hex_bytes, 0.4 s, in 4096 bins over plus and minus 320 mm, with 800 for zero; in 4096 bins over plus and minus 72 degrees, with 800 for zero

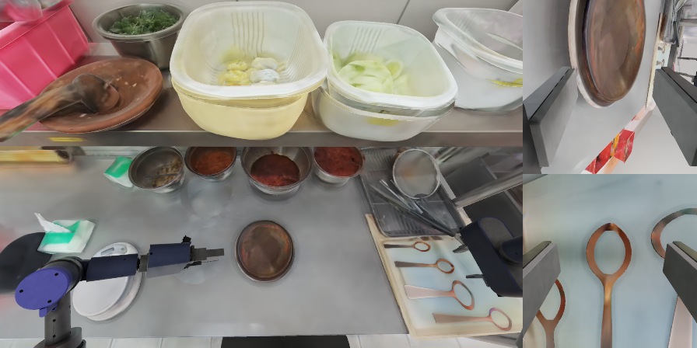R 583 581 75, 31 95 0, -1 0 -100, 58. L -123 568 94, 86 47 18, 46 -88 10, 43. Camera 665, 0 84 54, 100 -1 0

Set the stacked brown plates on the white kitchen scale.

8008008008008008005AC8147B78648028007FC84E
